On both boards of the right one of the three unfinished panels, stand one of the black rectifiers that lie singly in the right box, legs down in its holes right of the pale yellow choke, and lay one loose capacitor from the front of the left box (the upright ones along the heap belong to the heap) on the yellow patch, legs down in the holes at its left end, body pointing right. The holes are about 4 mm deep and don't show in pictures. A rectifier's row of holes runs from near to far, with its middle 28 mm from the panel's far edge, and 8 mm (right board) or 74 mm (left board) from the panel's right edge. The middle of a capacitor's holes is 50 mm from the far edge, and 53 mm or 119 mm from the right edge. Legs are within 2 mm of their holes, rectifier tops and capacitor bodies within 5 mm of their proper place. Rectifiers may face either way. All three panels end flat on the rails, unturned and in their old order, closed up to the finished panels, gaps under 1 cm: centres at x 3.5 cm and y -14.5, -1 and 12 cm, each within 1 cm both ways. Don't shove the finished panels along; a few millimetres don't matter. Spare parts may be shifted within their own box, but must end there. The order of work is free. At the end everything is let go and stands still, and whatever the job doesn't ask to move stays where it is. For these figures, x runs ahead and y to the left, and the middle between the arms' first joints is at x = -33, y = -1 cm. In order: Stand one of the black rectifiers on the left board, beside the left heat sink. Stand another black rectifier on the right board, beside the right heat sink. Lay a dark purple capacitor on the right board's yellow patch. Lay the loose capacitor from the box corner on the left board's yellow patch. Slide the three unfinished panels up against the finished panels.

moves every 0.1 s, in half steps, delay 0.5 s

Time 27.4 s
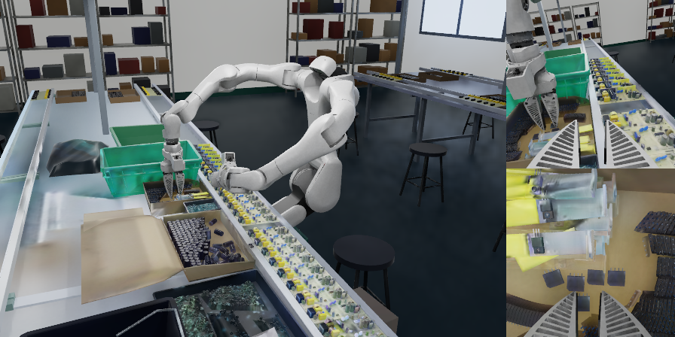C520 R415707716497600502408498461028e472593770 L462669682470533589595512528033e554592599

R506500517
R503502512
R501504506
R500506504
R500508502
R502510504
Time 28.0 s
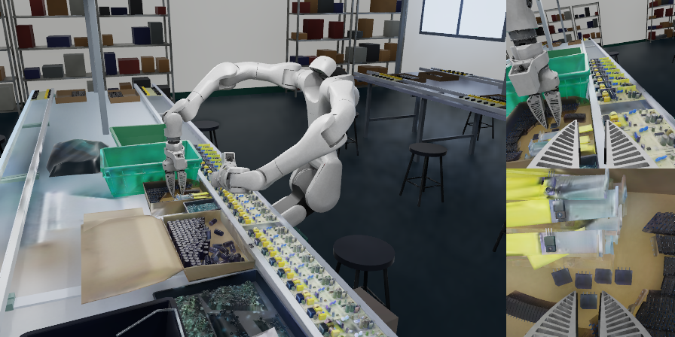C520 R417706717498600502408499460028e471591773 L462669682470533589595512528033e554592599

R502510502
R502508502
R502506502
R502504502
R502502502
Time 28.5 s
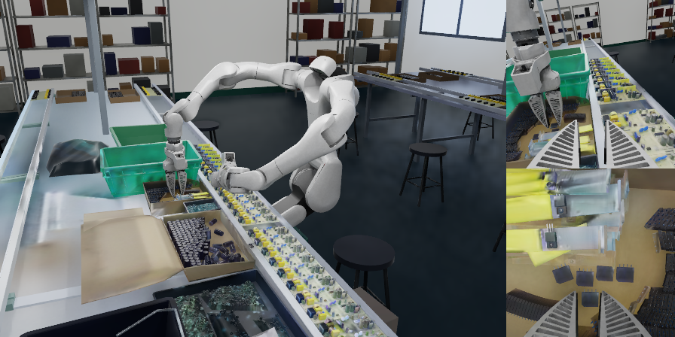C520 R417707718497600502408498460028e471591774 L462669682470533589595512528033e554592599

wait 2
R500502500
R496504498500502498500
R496502498500502500484
R498502498500502500484
R502500500500500500492
R502500500500500500492
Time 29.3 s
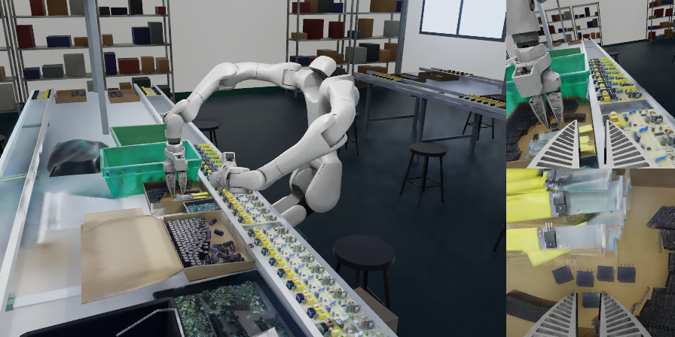C520 R417708719498600502408499461028e471592773 L462669682470533589595512528033e554592599

R502500500500500500492
hold
hold
R502498500
R502494500
